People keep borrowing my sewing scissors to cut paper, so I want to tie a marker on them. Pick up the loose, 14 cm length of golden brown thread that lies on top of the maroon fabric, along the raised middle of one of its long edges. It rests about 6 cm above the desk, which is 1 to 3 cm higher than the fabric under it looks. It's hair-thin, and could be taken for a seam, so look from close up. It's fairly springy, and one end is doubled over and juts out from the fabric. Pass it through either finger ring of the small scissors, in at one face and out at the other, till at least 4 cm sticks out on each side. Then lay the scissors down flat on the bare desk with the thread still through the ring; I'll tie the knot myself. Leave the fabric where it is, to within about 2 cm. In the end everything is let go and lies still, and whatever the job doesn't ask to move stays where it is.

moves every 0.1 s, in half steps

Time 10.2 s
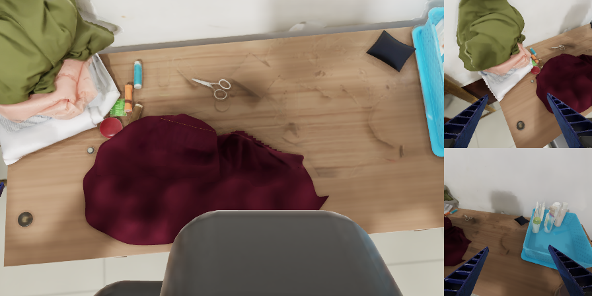C576 R605663282466529590594501535104e597613167 L396663283530558575593499463103e396622170

R481504505500494500460 L507502503500502500460
R461508511500488498460 L513504504500506500460
R417516524498474498460 L526508508502514500460
R388522533498464498464 L537512512502518498460
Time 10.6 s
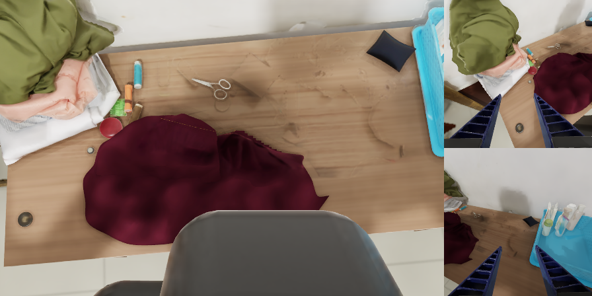C576 R593665286456530584588500547052e601613171 L399664284535558574590499457050e395623171

R370524536498460498477 L541514513501518496471e482536523
R368526536498460498491 L541514513504520497487e482544523
R366526535499458496500 L541512515504520497500
R366526535499458496500 L541514515502520498500
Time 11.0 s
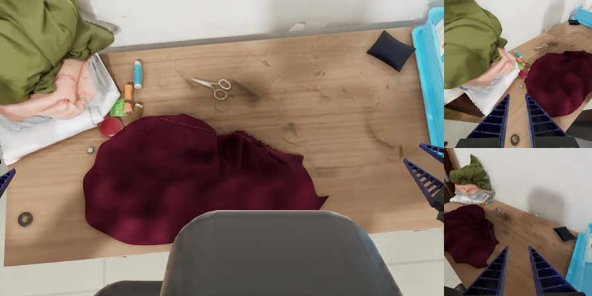C576 R566671293434533567571499570037e613614187 L408667287546556569584499445029e391629176

R366524535498458498500 L541514515502520498500
R366524533498458498500 L541514513504520497500e485542531
R370526532497460496500 L541512513504520497500e487550533
R371528530497460496500 L541510515504518497500
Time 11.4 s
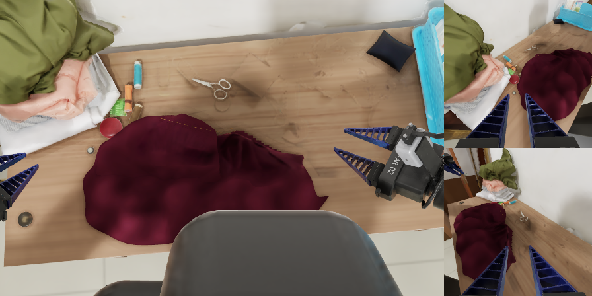C576 R539676299418535546549500587037e622614215 L416670290556554563575499434029e388636183

R371530530490468475500 L541514513502520498500
R353534533484474454500e468482692 L541514513502520498500e487536541
R328536539483472434500e436488736 L541512513502520498500e491544542
R303538549484472416500e388504787 L543510515504520497500
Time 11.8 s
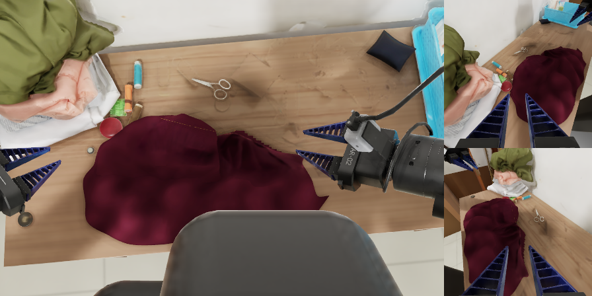C576 R523681299415543530537508593037e621618234 L425673292566552554564499424029e385642191

R284540565485470399500e321512832 L541514515504520497500
R268552580488470378500e241502862 L541514513502520498500e495536545
R277560598497474365500e179480856 L537512512502518498500e501544544
R288562615508478357500e122452821 L533508513504514497500
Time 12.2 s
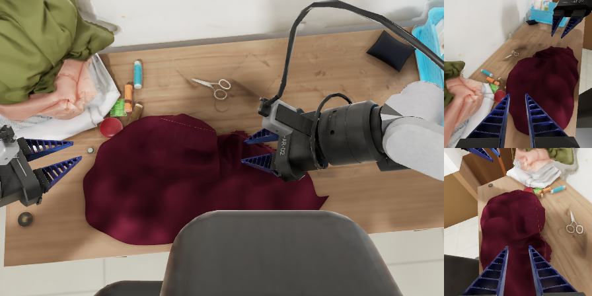C576 R498686297423563501517519597037e605626262 L432676295573550546554499416029e384648199

R332546620521488373500e144424745 L522506509502510500500
R377520602528496400500e199412650 L513504506500506500500
R437498561523500443500e323436558 L505502503e509526515
R486494523510502486500 Le512528508
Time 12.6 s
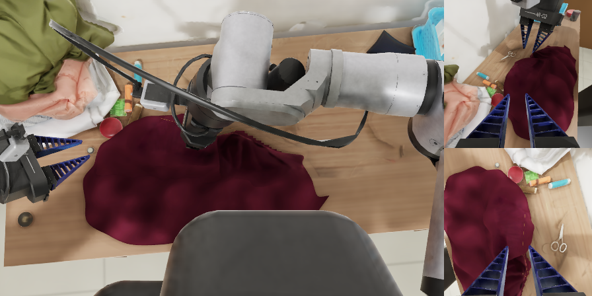C576 R478690310463592507518500598037e563618289 L435677296575551543550499414029e384651202

R510504509 L502496502
hold
hold
hold
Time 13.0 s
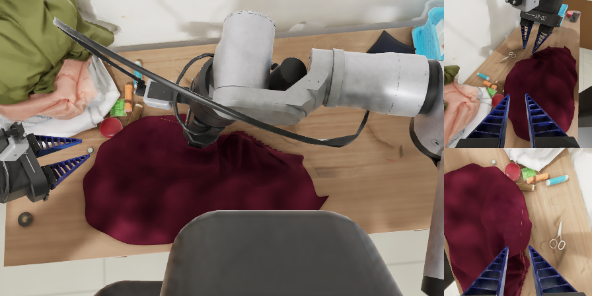C576 R479690311463593507518500598037e563618289 L435677296575550543551499414029e385652202

R500508502500502500472
R502516502500506500472
R505528503500510500484
R502532502500510500500
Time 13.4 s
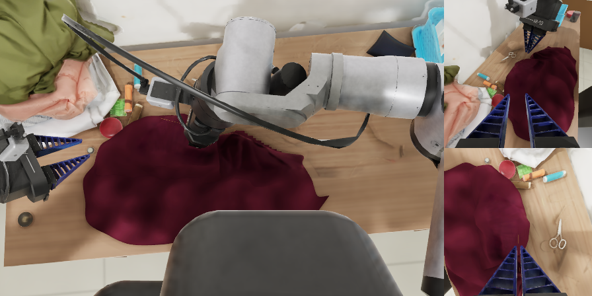C576 R479694312463593510524499597009e564619289 L435676296575550543550499414029e385652202

R504532499498508498500
R502528500498506500500
R500522502
R500518498
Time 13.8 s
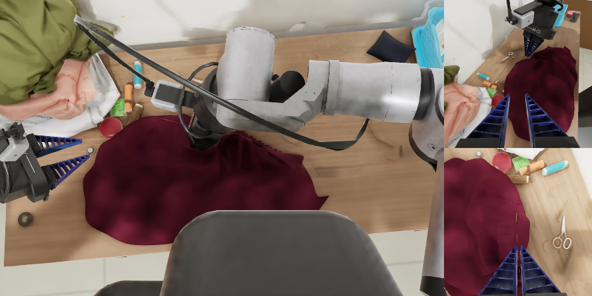C576 R480699312464593510527500596009e564622289 L435676296575550543550499414029e385652202

R498512498
R500510498
R500508498
R502506498
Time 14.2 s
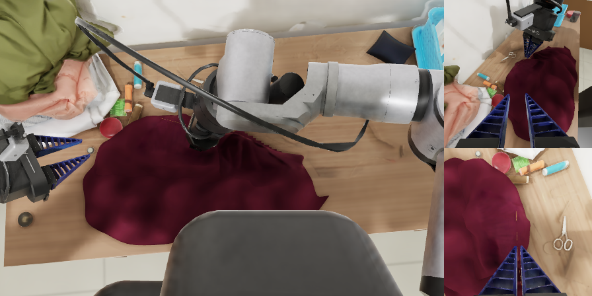C576 R479700312463592511528500596009e564622289 L435676296575550543550499414029e385652202

R502506498
R502506498
R501506496
R501506496
R502506498
R502504498
R501504496
R502504498
R502504498
R501504496
R501504496
R502504498500500498491
R502504498500500498491
R501504496
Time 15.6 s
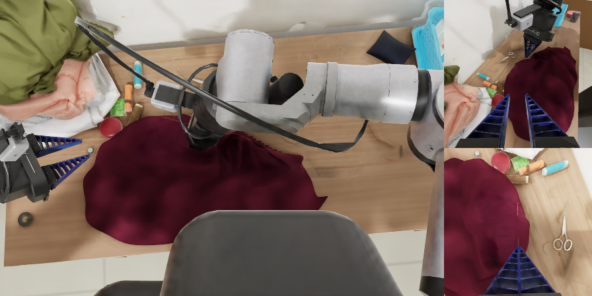C576 R479700313463592511528500596000e564623289 L435676296575550543550499414029e385652202

R501504496
R501504496
R502502498
R502498498
R501492496
R500484498
R498476500
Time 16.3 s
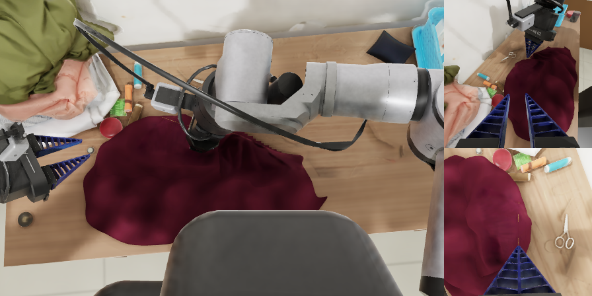C576 R480699311465593510527500596000e563622289 L435676296575550543550499414029e385652202

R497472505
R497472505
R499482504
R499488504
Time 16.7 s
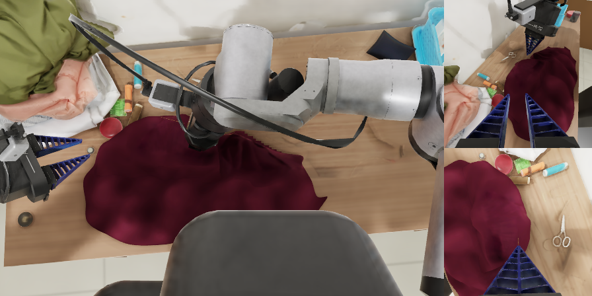C576 R480696311465593510527500596000e563620289 L435676296575550543550499414029e385652202

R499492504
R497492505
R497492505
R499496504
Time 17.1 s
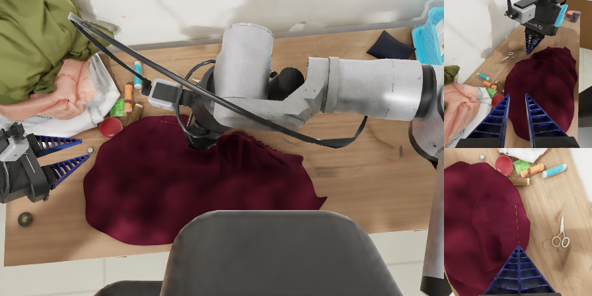C576 R480696312464593510527500596000e563620289 L435676296575550543550499414029e385652202

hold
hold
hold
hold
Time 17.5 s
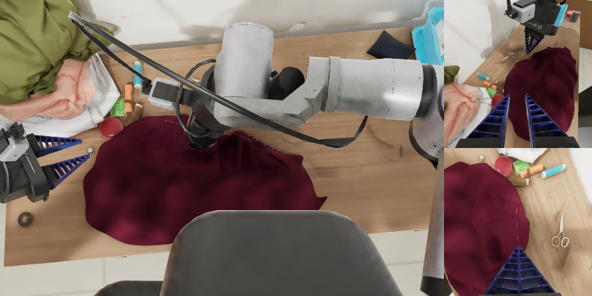C576 R480695312464593510528500596000e564620289 L435676296575550543550499414029e385652202

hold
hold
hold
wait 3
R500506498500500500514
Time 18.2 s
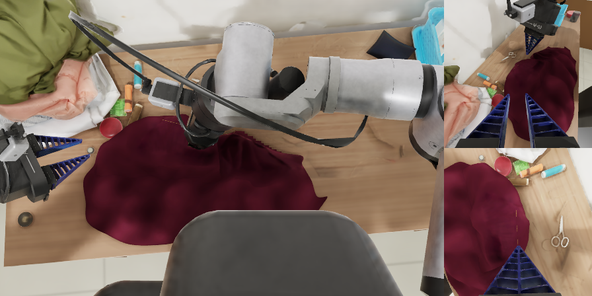C576 R480695312464593510528500596001e564620289 L435676296575550543550499414029e385652202

R500514498500498500508
R500522498500498500505
R501528496
R499524496
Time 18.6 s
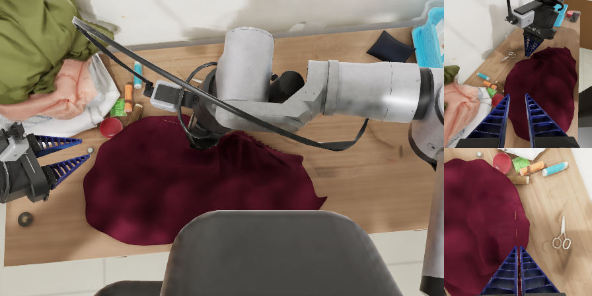C576 R480699312464593510527500596007e564622289 L435676296575550543550499414029e385652202

R499520496
R497514496
R499512496
R501510496
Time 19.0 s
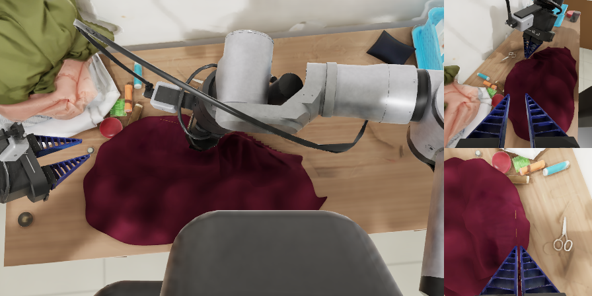C576 R479700312463592511527499596007e564623289 L435676296575550543550499414029e385652202

R501510494
R501510494
R503510493
R503508493
R501508496
R501508496
R501508494
R501508494
R501508496
R503508495
R503506493
R501506494
R501506496
R501506496
R501506496
R501506496
R501506496
R501506496
R501506496
R501504496
R501504496
R501504496500498500493
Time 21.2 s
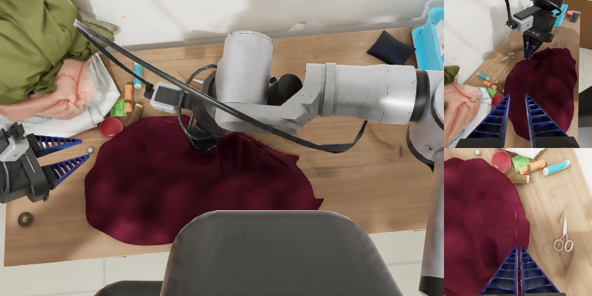C576 R479701312463592511527499596004e563623289 L435676296575550543550499414029e385652202

R501504496500498500493
R503504495
R504504497
R504504497
R504504497
R504504497
R504504497
R504498497
R504494497
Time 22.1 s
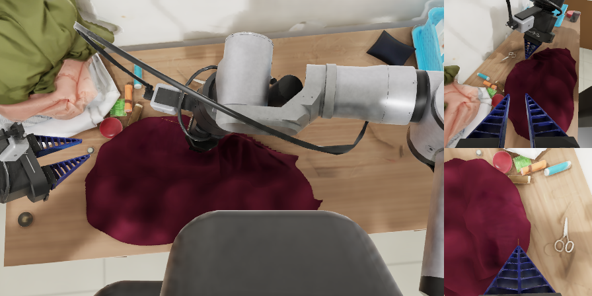C576 R479701312463592511526499597000e564623289 L435676296575550543550499414029e385652202

R502484498
R502474500
R499468504
R495466507
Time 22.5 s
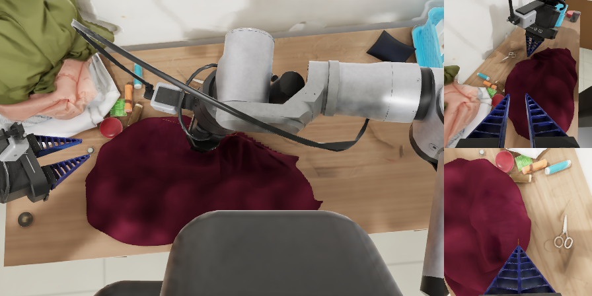C576 R480698311464593509526500597000e564621289 L435676296575550543550499414029e385652202

R495478505
R497486507
R497492505
R497492505
R497492505
R497492505
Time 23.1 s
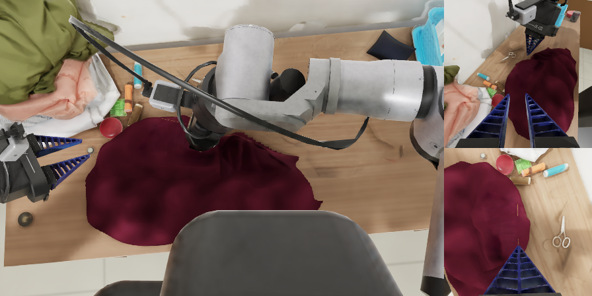C576 R480696311464593510526500597000e564620289 L435676296575550543550499414029e385652202

R496494503
R498496502
hold
hold
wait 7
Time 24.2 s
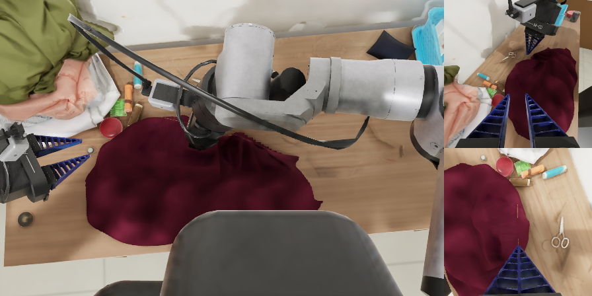C576 R480695312464593510526500597000e565620289 L435676296575550543550499414029e384652204

R515494504500502502500 L514504510499504504500
R527486506501502504500 L530508521496508511500
R555474513502504510500 L562516540491516522500
R575464514504504513500 L586522554489522530500e467452641
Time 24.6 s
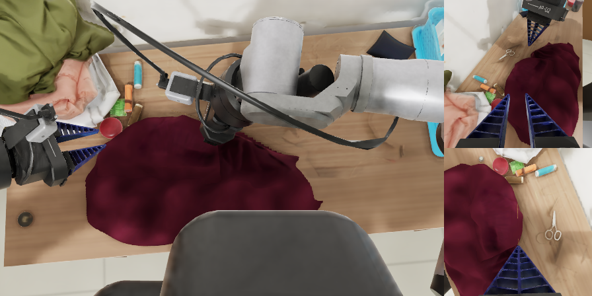C576 R488691314460591513528499596000e574619286 L443679302571561535544500410029e381647216

R594480519505508517500 L599526560488528535500e487446675
R596498516505506519500 L596528563487526533500
R562508506502504510500 L556516541491516522500
R552522505502506512500e558530458 L550522542494520525500
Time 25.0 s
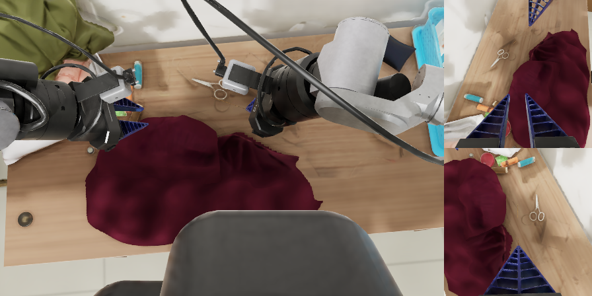C576 R504690318450585518532498595000e594619276 L459685313561577519530500404029e384641247

R567538513505506519500e575540439 L563542558494526536500
R598558518503510518500 L577544570497532541500
R592554515503508520500 L567550570497532543500
R592554517505510519500 L561556571497534543500
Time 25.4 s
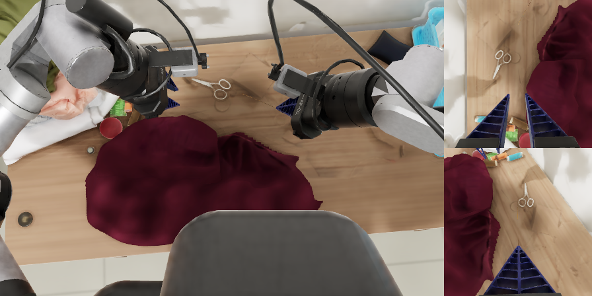C576 R521699321439576524535499594000e608625263 L473695326539592506506504400029e407641274

R594556519505512519500 L554560570497532543500
R584552516503510518500 L547554563496526539500
R580548517502510514500 L540548556498524537500
R555532513502508510500 L523532541498514525500
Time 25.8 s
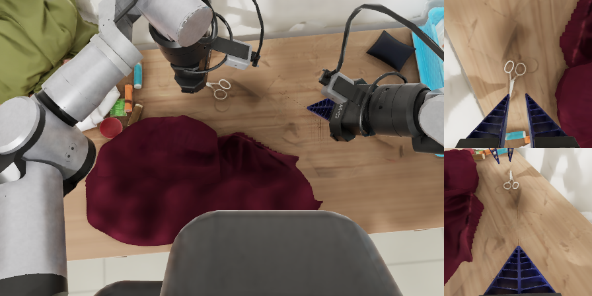C576 R536708324432567530540500592000e614631253 L484705338514599499484501401029e436637288

R536520508501506506500e506530477 L510518525498506514500
R513508504e502520488 L496510515499502508500
R502506500 L501504504
hold
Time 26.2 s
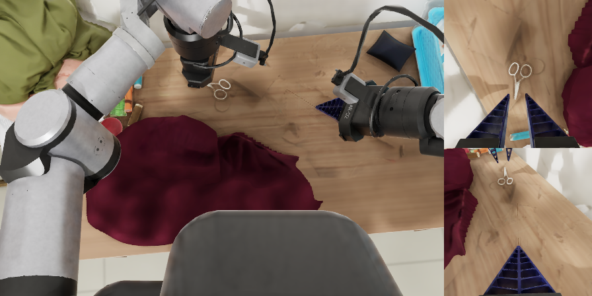C576 R540710325432566532542500591000e615633250 L484707341509600498482500402029e444635288

hold
hold
hold
hold
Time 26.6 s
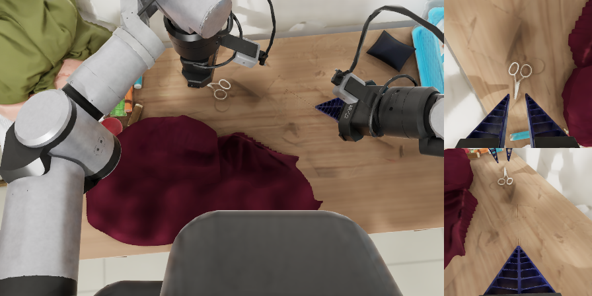C576 R540710325432566532542500591000e615634250 L484707341509600498482500402029e444635288

hold
hold
hold
hold
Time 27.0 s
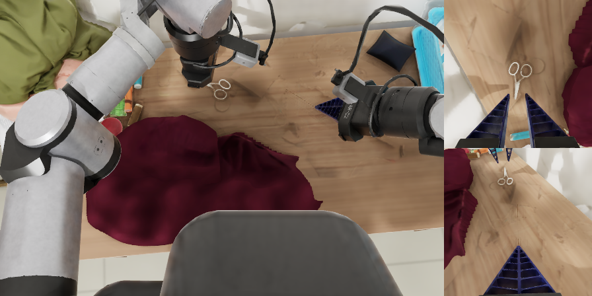C576 R539710325431566532542500591000e615634250 L484707341509600498482500402029e444635288

hold
hold
hold
hold
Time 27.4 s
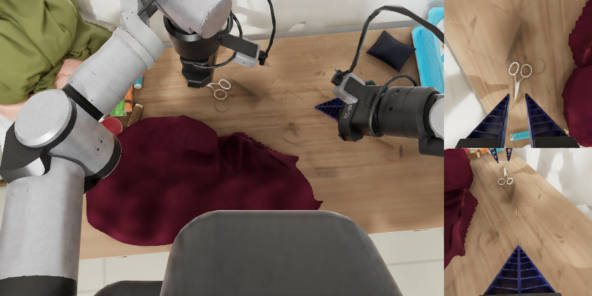C576 R539710325431566531542500591000e615634250 L484707341509600498482500402029e444635288

hold
hold
hold
hold
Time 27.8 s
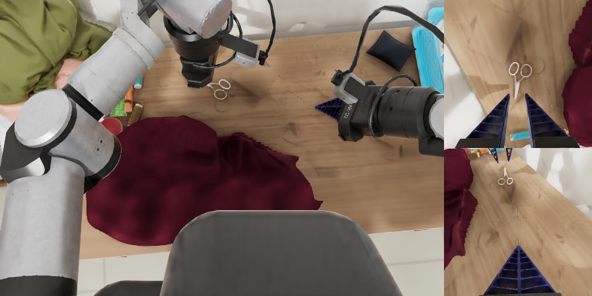C576 R539710325431566531542500591000e615634250 L484707341509600498482500402029e444635288

hold
hold
hold
hold
